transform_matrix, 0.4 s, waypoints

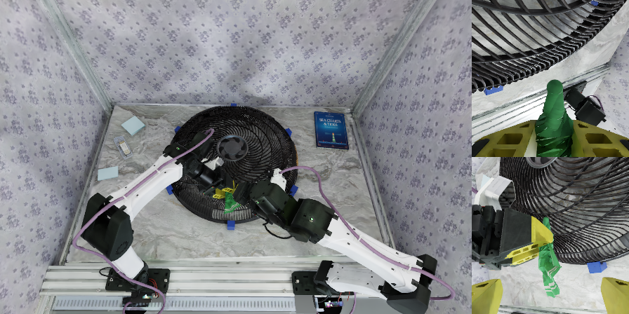R 200 -46 247, 54 44 -72, -19 -77 -61, 72. L 248 17 171, -18 -68 -71, 26 -73 64, 21. Camera -92 4 968, 51 -1 -86, 2 -100 2
right matrix: 0.818 -0.194 0.541 0.200 -0.471 -0.767 0.435 -0.046 0.331 -0.611 -0.719 0.247; gripper: 0.072
left matrix: 0.949 0.258 -0.184 0.248 0.066 -0.728 -0.683 0.017 -0.310 0.635 -0.707 0.171; gripper: 0.021

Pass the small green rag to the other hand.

right matrix: 0.757 -0.225 0.614 0.214 -0.551 -0.724 0.414 0.000 0.351 -0.652 -0.672 0.197; gripper: 0.054
left matrix: 0.943 0.269 -0.196 0.248 0.057 -0.711 -0.701 0.012 -0.328 0.650 -0.685 0.175; gripper: 0.000
